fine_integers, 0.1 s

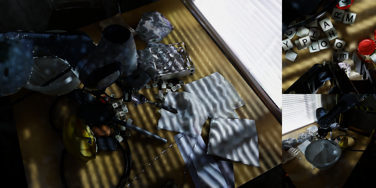R 713 -102 27, 1 0 -100, 75 66 1, 34. Camera 465 -397 768, 34 31 -89, 64 -77 -3
71265,-10213,2660,12976,28528,63,3432

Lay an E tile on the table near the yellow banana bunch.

70937,-10158,2242,12926,28572,58,3362
